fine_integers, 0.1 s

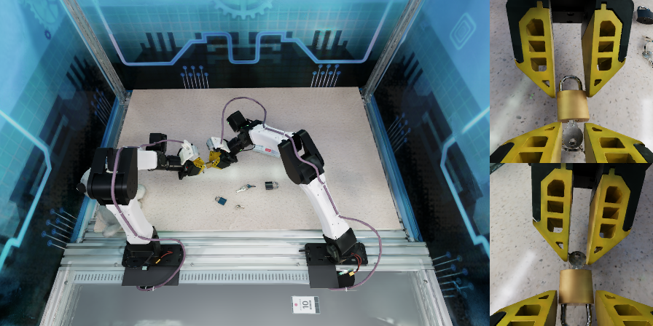R 341 120 46, -32 79 -52, 93 36 -2, 23. L 327 163 47, 21 -83 -51, -95 -29 8, 14. Camera -190 -7 946, 51 0 -86, -1 -100 -1
34088,12004,4650,-12542,-18033,-6747,2346,32691,16344,4750,18647,-13160,9824,1412

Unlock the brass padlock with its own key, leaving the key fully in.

33136,12153,4184,-12639,-18066,-6358,0,32388,15814,6304,17944,-13645,11026,0
